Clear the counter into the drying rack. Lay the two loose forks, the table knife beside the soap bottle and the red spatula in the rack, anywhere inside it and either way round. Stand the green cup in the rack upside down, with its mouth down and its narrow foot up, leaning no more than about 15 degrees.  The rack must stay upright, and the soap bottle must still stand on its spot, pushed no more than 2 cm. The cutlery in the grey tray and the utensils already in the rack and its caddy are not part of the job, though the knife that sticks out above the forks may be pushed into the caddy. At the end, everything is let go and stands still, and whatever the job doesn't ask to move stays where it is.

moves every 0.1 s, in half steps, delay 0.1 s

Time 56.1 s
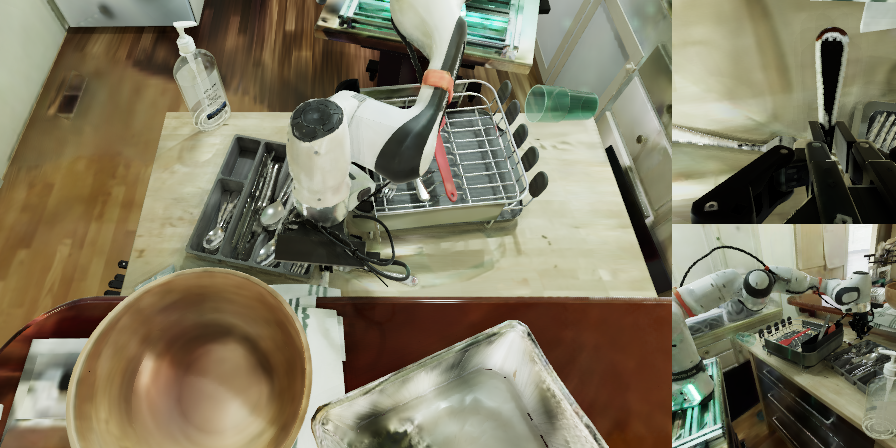C562 R492687329501599485401503510012e545606446

R495354562522492513490
R502344555518494513490
R502380545513498508490
R501418536508500503490
R498454530
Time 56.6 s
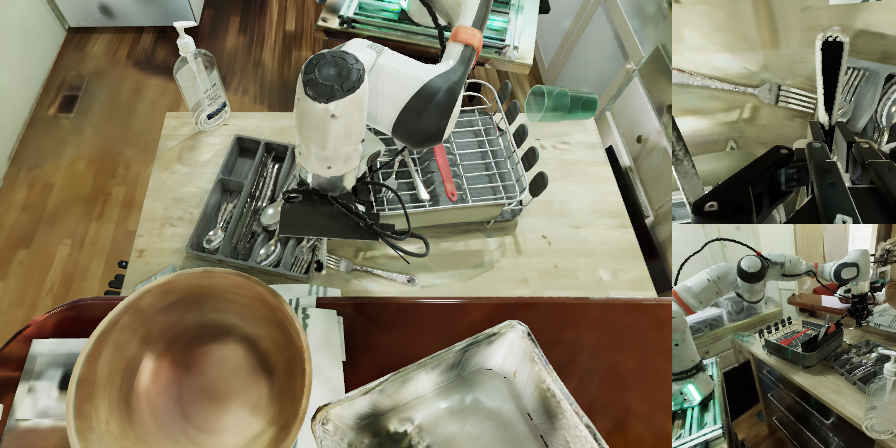C562 R492667334494600495400494505012e548597446

R494474527
R494478525
R497474522
R500472516
R500478514
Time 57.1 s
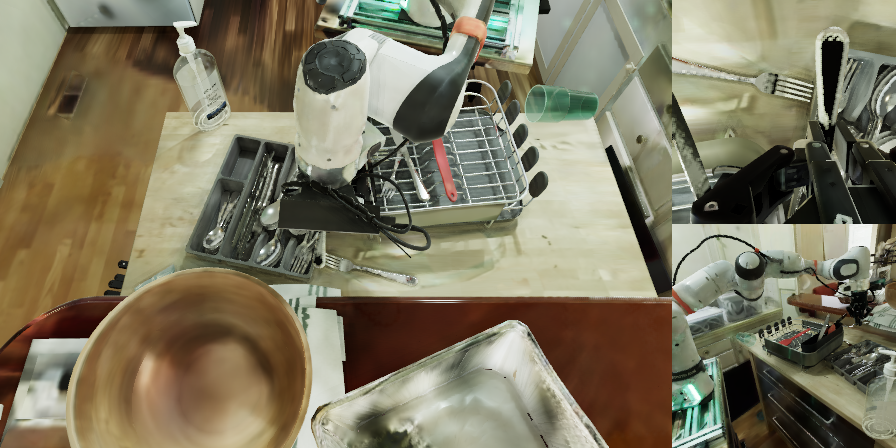C562 R492665336493600496400493505012e550594446

R498490512
R495502509
R495510505
R496510499
R497506495
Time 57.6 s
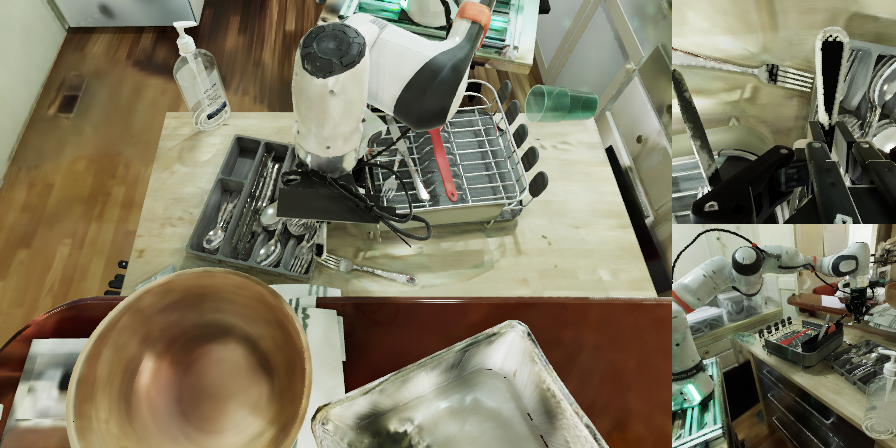C562 R492664339495600497400495506012e551590447

R497502494
R495498493
R495498495
R497498495
R497500495
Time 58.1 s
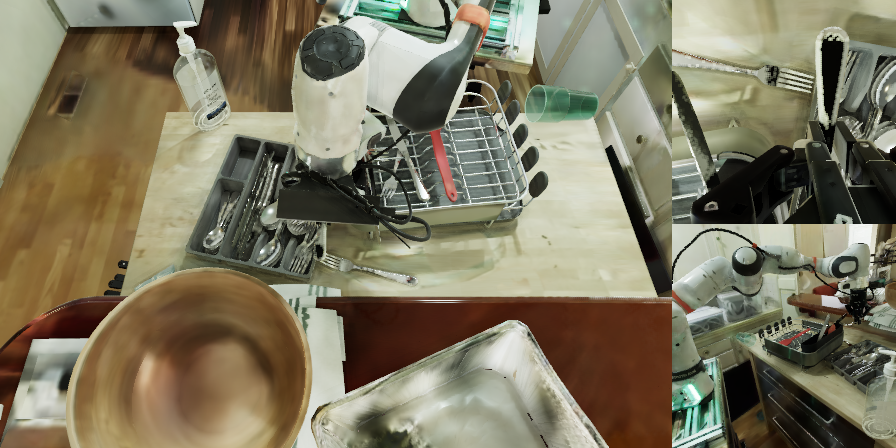C562 R492664338494600496400495506012e551590447

R496500497
R496500497
R498500498
R499500496
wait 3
R500504500
R500504500
R500504500
hold
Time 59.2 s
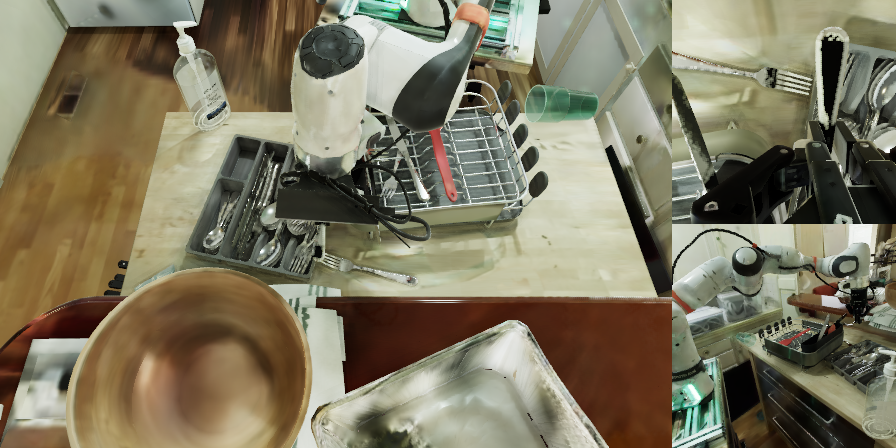C562 R492663338494600496400494506012e551591447

hold
hold
hold
hold
hold
